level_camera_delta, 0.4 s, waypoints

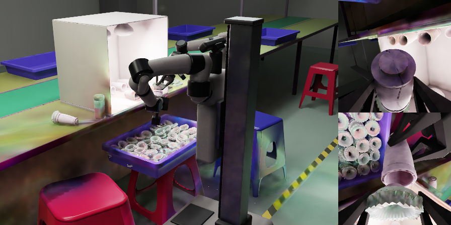R -48 590 2021, -43 78 -46, -37 -61 -70, 55. L -62 655 1955, -9 24 97, -99 -14 -5, 46. Base. Camera 729, 0 34 94, 100 0 0

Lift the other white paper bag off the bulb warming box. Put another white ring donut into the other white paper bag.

R498510484501500500460 L500500500499501500454 B500500500
